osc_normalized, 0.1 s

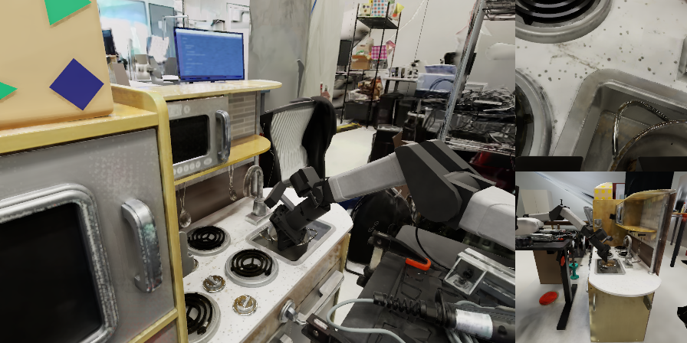R 610 -163 65, 64 17 -75, 34 -94 8, 5. Camera 240 398 562, 60 -71 -38, -76 -65 3

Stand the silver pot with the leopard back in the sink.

[-0.004, 0.002, -0.022, 0.000, 0.000, 0.000, 1.00]
